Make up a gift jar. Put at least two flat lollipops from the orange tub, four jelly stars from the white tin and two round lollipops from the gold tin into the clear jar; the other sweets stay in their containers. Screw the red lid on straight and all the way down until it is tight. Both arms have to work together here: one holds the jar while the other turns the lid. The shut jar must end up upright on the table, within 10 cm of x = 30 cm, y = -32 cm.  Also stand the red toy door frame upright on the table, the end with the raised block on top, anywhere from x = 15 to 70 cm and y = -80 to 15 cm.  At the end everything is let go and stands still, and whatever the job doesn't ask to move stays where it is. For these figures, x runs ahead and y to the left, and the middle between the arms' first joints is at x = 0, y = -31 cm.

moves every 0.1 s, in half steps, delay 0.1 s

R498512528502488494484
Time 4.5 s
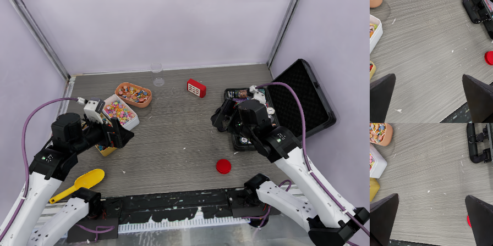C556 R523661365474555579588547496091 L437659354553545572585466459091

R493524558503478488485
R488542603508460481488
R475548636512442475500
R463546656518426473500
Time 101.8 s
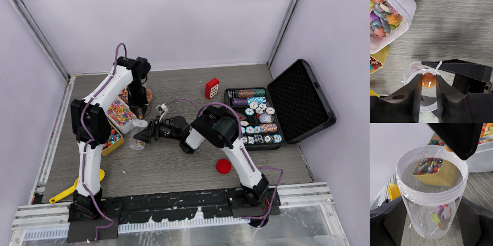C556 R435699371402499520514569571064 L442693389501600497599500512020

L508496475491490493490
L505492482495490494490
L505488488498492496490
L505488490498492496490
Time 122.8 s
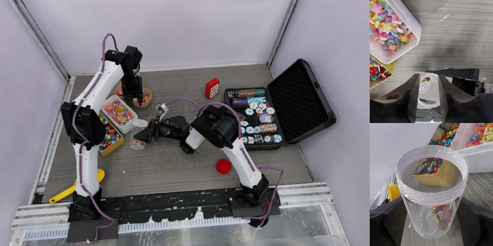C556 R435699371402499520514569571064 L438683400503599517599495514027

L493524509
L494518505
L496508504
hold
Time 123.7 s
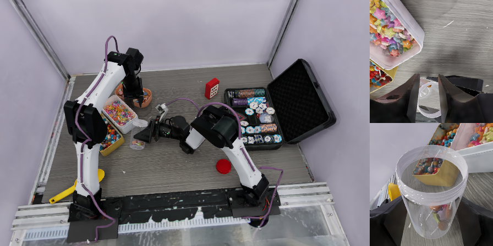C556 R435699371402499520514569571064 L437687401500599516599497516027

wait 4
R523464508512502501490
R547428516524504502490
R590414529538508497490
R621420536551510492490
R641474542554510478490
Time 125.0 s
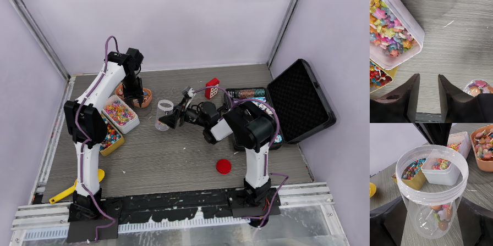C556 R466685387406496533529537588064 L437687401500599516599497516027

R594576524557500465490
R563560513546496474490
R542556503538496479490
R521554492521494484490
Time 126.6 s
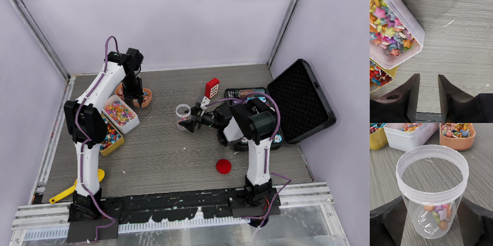C556 R483698393406503535535500594064 L437687401500599516599497516027

hold
R500510500
R500522500
R500528500
R500530500
R500520500
R500514500
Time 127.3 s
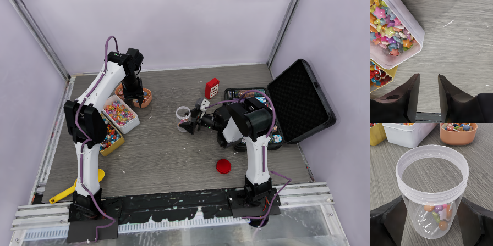C556 R483702392406504535535501594064 L437687401500599516599497516027

R498508500
R500506500
R500506500500500500528
R500506500498500500528
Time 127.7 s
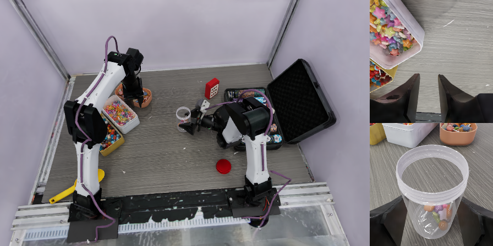C556 R483703393406503535535500594064 L437687401500599516599497516027

R500506500498500500527
R500508500
R500508500
R500506500
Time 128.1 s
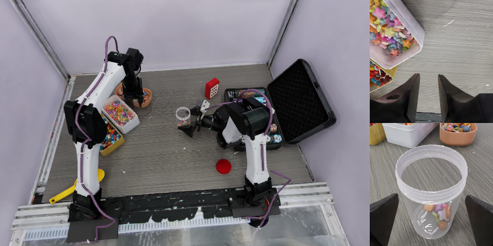C556 R483703393406502535535500594091 L437687401500599516599497516027

hold
R523470494502500494500 L517486489520508496540
R545440486505500486500 L534474479543516491540
R575430472498504476500 L563482469569526486540
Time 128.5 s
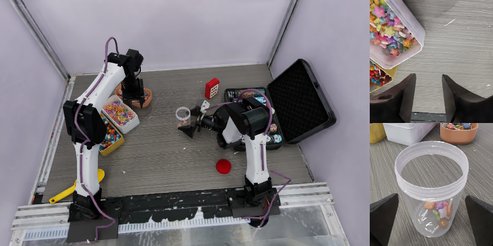C556 R484703392407504535535501594091 L437689398500599515599498516051

R591428465494506469500 L593478488596536480527
R611468447479510462492 L614496507610542479522
R626518428458516454492 L618514526612540479511
R640546411442522449493 L618532534610538481500
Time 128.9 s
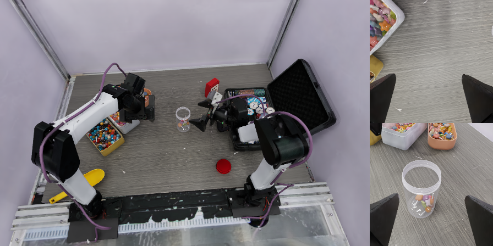C556 R498686391410511542541490591087 L446691383513590543599488495091

R647550398436524447500 L618536532608538481500
R654548382432528442500 L621518522614538477500
R665532375433534436500 L625496512621540472500
R652528358429540430500 L624474508623538468500
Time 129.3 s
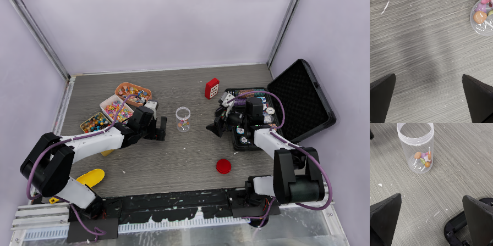C556 R517690383420536548551498586083 L459705378527571565595490471091

R636536334424544426500 L620466500621538466500
R586566310414544421500 L605468494609532469500
R542590299406546420500 L587466487597528472500
R501594319415540431500 L567452491581520472500
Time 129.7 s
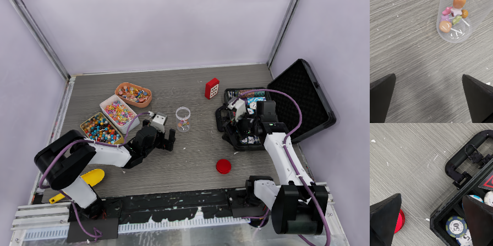C556 R531692367444568548566501575083 L470709377543546578589496454091

R492584355433544438500 L550436498566514473500
R506560406456548450500 L534428507552506476500
R511544437473546462500 L521426518538500479500
R521526468486538475500 L512440519528496482500
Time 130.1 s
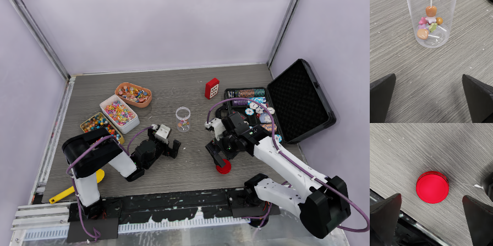C556 R525703345468591526571505571083 L476707375552525581584501445091

R525512484493530483500 L507466513517496489500
R523506490497520488500 L503478508513496493500
R519506488497512490500 L503488506508496497500
R517506487497508492500 L504492504506498497500
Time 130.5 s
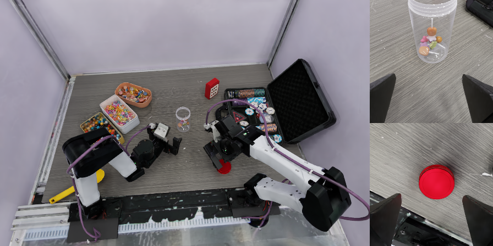C556 R526705343476594526579503561083 L477702376553517583584501446091

R517506487497506492500 L504494502
R515506489497504492500 L504492502
R511504491497502494500 L504492502
R506502495 L504496502
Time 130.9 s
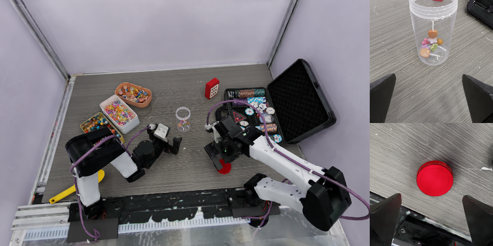C556 R527705342480595526581501559083 L477702376552515584585502447091

R502500498
hold
hold
hold
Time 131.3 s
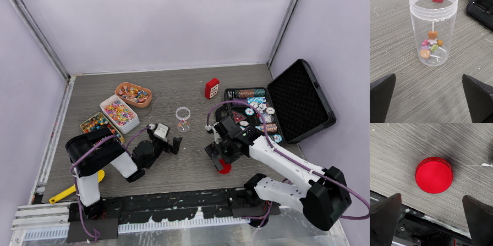C556 R528706342481595525581501558083 L477701376552514584585502447091

hold
R500526504
R499552508
R499564508491498493500
R495556512483498487500
R486536521483498487500
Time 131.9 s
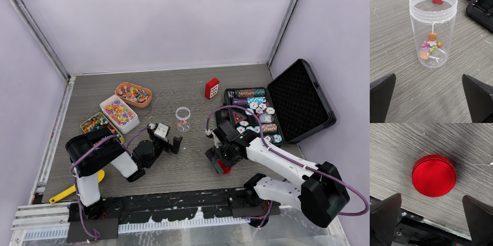C556 R530713340486597519581500558083 L478701377552514584585501447091

R486524523485498489500
R482510529494498498500
R479506530
R484504527506498504500
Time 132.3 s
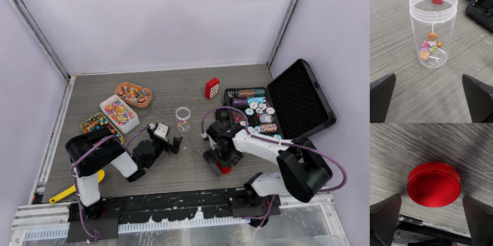C556 R530719339496600507581500559083 L478701377552514584585501447091

R486498521506498504500
R489496517506498504500
R491496515506498504500
R491496517506498504500
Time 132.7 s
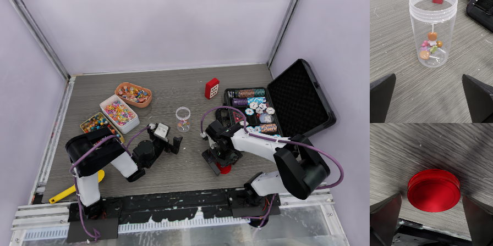C556 R530720340495600507581500558083 L478701377552514584585502447091

R491496515506498504500
R491496515504498504500
R491496515504498504500
R491496515
R491496509
R496496502
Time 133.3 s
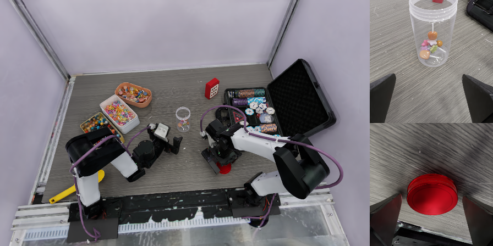C556 R529720342494599509581500559083 L478701377552514584585502447091

R500498496
R502498494
R502498494
R502500494
R504500494
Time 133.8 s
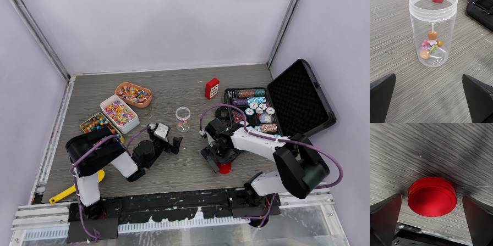C556 R528720343493599510580500559083 L478701377552514584585502447091

R505500492
R505500492
R502500494
hold
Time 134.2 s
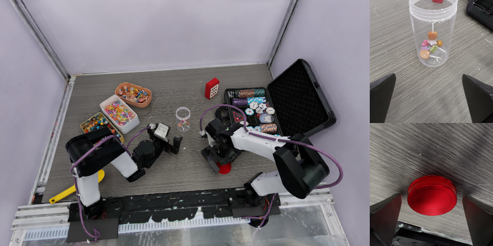C556 R529720342494599509580500559083 L478701377552514584585502447091

hold
hold
hold
R500500500502500500460
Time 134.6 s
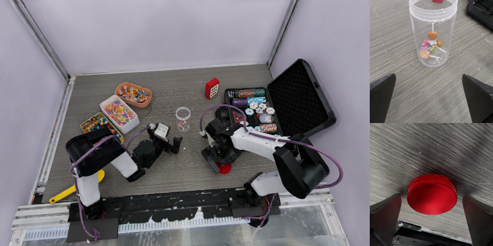C556 R529720342494599509580500559083 L478701377552514584585502447091

R500500500502500500460
R500500500502500500460
R500500500500500500460
R500500500500502500460
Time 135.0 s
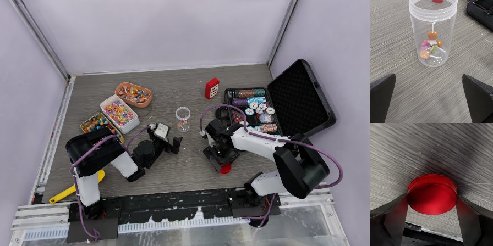C556 R529720342494599509580500559064 L478701377552514584585502447091

R500500500500502500460
R498472504513500509490
R495444508526500520490
R476410528528500522490
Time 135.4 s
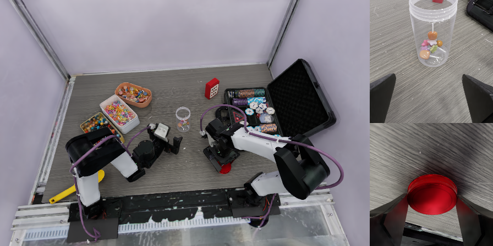C556 R528718342492599512581500559064 L478701377552514584585502447091

R460394543523500518490
R440398565506498504490
R427402582494498496490
R419408588489498491490 L515512513502488500500
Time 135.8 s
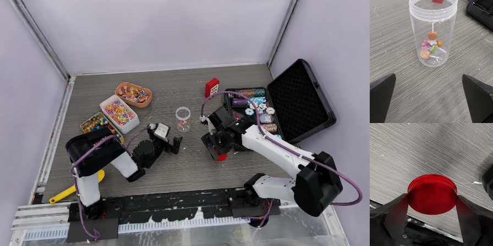C556 R521700352481595526581500559064 L478701377552514584585502447091

R419412586487498491490 L530526529504474498500
R419410588489498491490 L543536542506466498500
R421418588487496489490 L540536547508460497500
R418446590485496487490 L522518552509464493500
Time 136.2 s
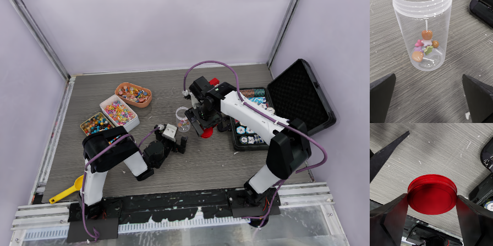C556 R506685370482596523580501560064 L484708380546515588588504453091

R416468592483496485490 L512506555511470491500
R427496580483496485490 L502502552509478493500
R436514571483496485490 L502502552508486495500
R461528541485496487490 L500502548506490497500
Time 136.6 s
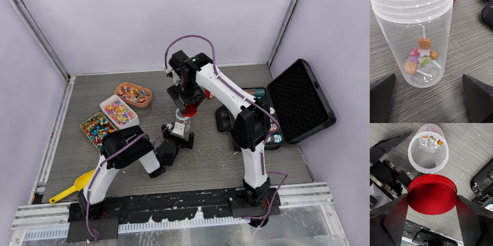C556 R490678388484597520580501560064 L489711388536511593593503463091

R476532520487496489490 L496502548506492497500
R496524498489496489490 L495498532506496498500
R499510492493496493490 L497496516
R499506492496496496490 L496494506504500500493
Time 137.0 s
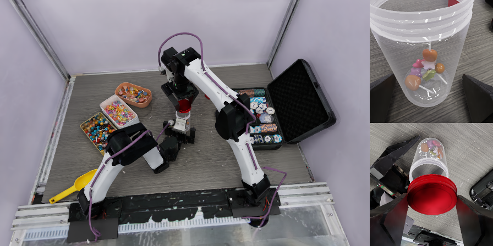C556 R486681394488598515580500560064 L489712394532509594594502467091

R498506494498496496490 L498492504504500500493
R496508496 L498492504504500500486
R496508496 L498494502502500500486
R496508498 L498494502502500500486
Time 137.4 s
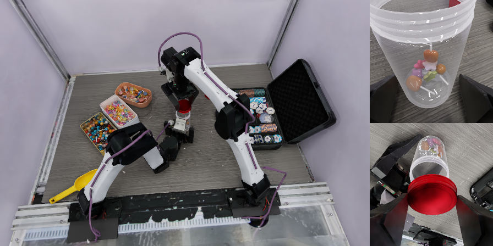C556 R486681393489598514580500560064 L489712394532508594595503467082

R498508500 L498496502502500500486
R502508502 L498496502502500500486
R502504504 L498498502500500500486
R504502502 L500500500500500498486
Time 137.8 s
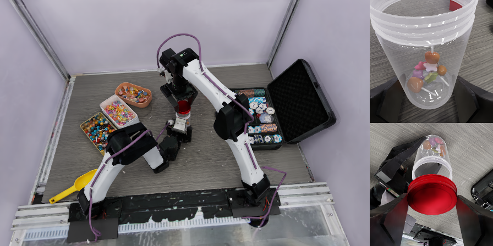C556 R485682392489599513579500561064 L489712395532507594595503468065

L500500500500500498493
L500500498500500498493
L500502498500500498493
L500506498
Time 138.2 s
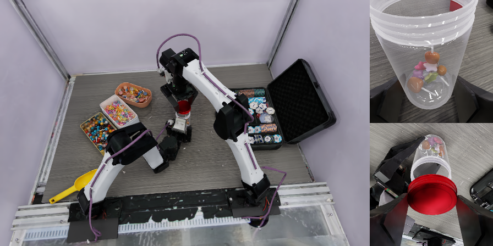C556 R486682392490599514579500561064 L489711395532507594595503468064

L500508498
L500506498
L500504498
L500504498
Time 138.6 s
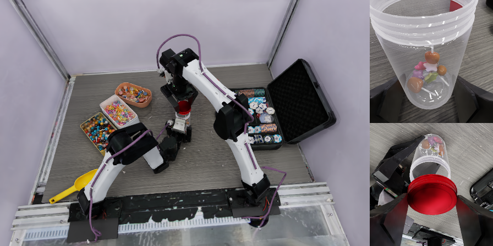C556 R486683392490599513579499561064 L489712395532506594595502468064

R498496502 L500506498
R498494502 L500506498
R498494502 L500504500
R498494502 L500504500
R498496502 L500504498
R498494502 L500504500
R498496502 L500504500
R500496502 L500504500
R500496502 L500504500
R496514500496500500490 L500504498
R494534498492500495490 L500504500
R494546498490500495490 L500504500
R494556498489500493490 L500504498
R496566496489500493490 L500504500
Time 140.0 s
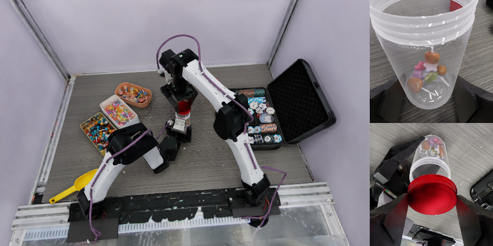C556 R486684393490599513579499561064 L489712395532506595595502468064

R498570494491500493490 L500504500
R500562494490534495490 L500504500
R500546498494570498490 L500504500
R504534500496602498490
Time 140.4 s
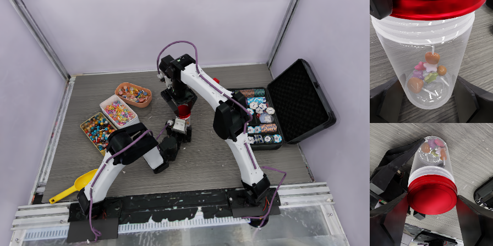C556 R486690392493599510580500561064 L489712395532506594595502467065

R508532499494620498490
R506522495494630500490
R509514493496634502490
R509514491496636500490
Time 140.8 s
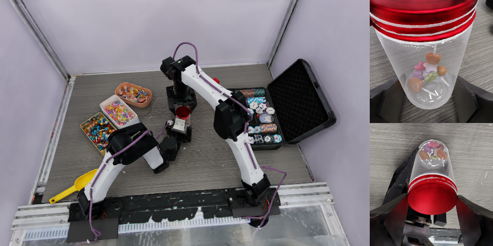C556 R485692393498599513598499519064 L489712395532506594595502468064

R509512489496638500490
R511512489496638500490
R511512487496640500490
R509506485494640502490
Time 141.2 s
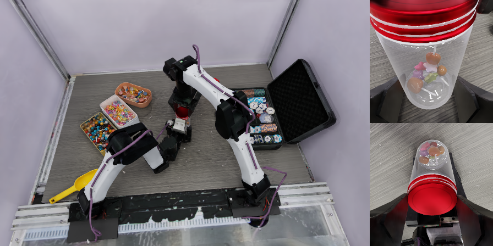C556 R486693394507599512589500453064 L489712395532506594595502467064

R509500483494642502490
R507500485494608502490
R507500487494576500490 L498504498
R505500488496552502490 L496504500
